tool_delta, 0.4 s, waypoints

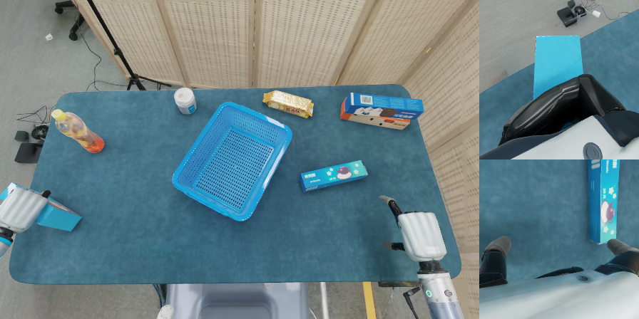R 365 694 116, -16 90 41, -11 -43 90, 105, tips 11 70 136, 4 163 140, -6 84 87, -22 83 79, -40 84 73. L -619 723 171, -52 81 29, 49 0 87, 45, tips -8 92 122, 3 134 139, 14 80 94, 26 83 71, 44 81 67. Camera 846, -2 92 39, 100 3 0

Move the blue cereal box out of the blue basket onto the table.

L495497504500499499532t501490508i500508500
